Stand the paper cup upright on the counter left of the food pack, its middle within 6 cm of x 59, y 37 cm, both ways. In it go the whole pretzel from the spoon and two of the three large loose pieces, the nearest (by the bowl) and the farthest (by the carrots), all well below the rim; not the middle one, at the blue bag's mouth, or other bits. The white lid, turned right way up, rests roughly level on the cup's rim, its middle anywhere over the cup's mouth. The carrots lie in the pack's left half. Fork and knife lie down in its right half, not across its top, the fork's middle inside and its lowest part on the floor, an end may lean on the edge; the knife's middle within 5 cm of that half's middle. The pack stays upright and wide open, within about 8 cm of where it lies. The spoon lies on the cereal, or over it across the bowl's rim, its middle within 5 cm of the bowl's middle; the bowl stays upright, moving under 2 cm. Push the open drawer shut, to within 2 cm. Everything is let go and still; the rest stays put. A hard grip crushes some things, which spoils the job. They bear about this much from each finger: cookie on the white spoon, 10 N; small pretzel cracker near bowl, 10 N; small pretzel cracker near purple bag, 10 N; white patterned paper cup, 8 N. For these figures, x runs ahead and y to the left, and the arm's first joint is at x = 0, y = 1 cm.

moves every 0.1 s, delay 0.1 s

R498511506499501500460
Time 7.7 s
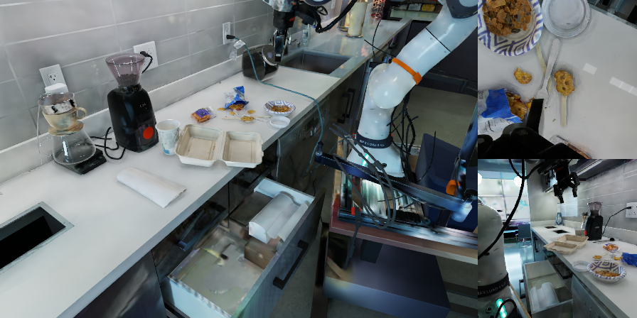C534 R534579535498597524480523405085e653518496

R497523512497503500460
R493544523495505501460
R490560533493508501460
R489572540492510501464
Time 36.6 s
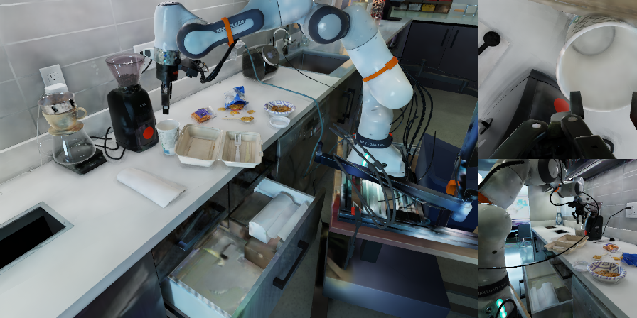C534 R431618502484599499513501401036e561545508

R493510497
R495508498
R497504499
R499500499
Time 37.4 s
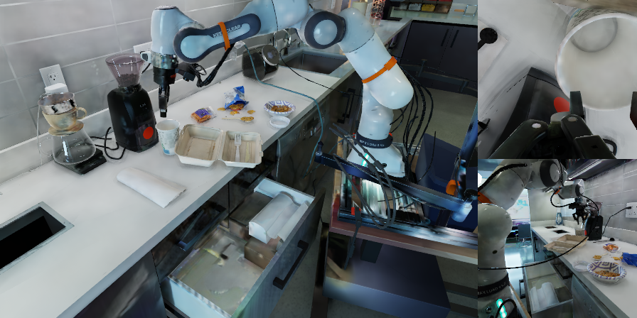C534 R429620501485599499513501401036e559548508

R502500500
R502500500
R502500500
R502500500
R502500500
R502500500
R502500500
R502500500
R502500500
R502500500
R502500500
R502500500
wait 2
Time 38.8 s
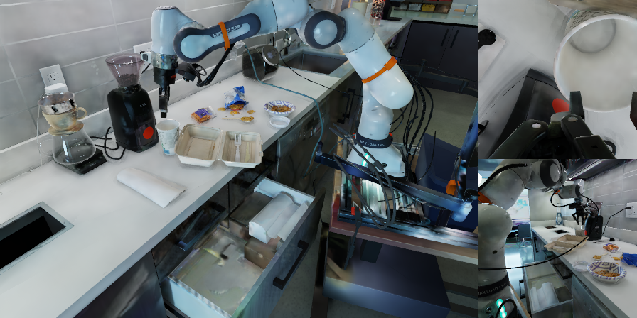C534 R429621501485599499512500401036e559548508

hold
hold
R504507498
R508516496
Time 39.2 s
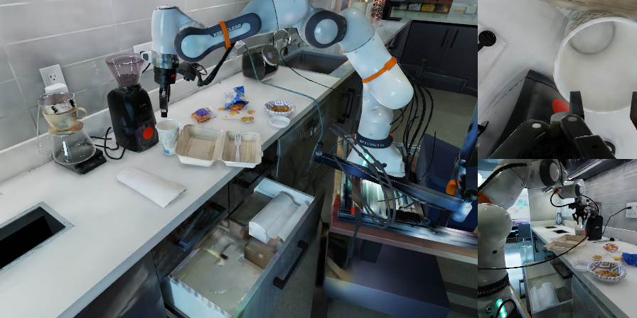C534 R430620501485599499513500401036e560547508

R507521496
R505523496
R501523497
R499522497
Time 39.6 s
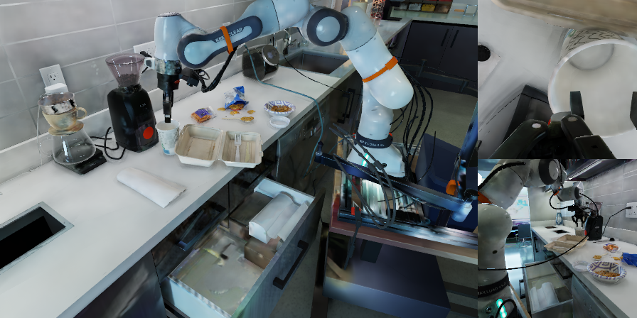C534 R433626500487599499513500401036e561546508

R497518498
R496515499
R494509499500501502513
R494505499500501502513
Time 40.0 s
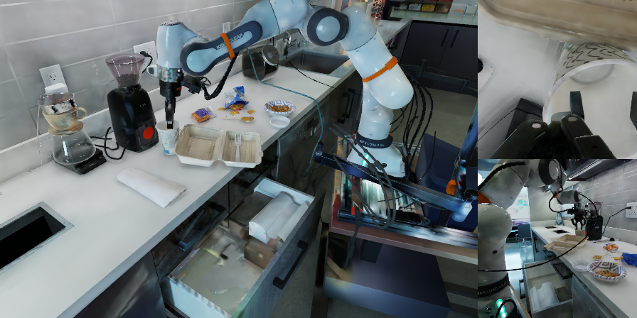C534 R434632500487599498513500401037e561546508

R492502499500501503510
R492502500
R492502500
R493502500
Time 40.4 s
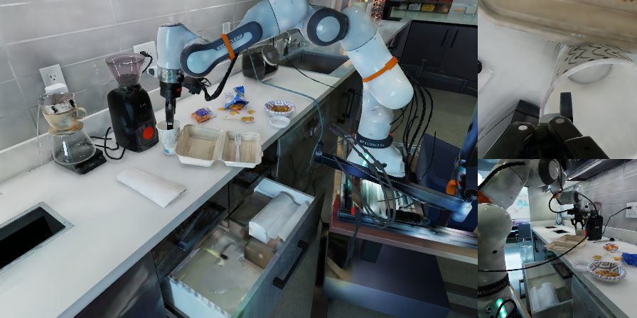C534 R434632500487599498513500401049e561546508

R494502500
R496502500
R497502500
R498501500
